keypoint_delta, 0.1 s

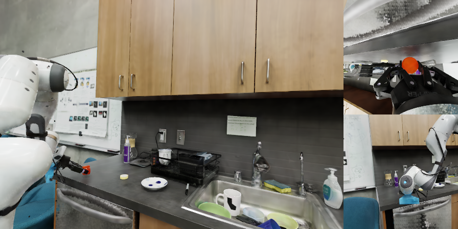R -503 343 993, 66 52 54, -63 0 78, 50. Camera 505, 0 -1 100, 100 -3 0

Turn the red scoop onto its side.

R504518501480491534532491471
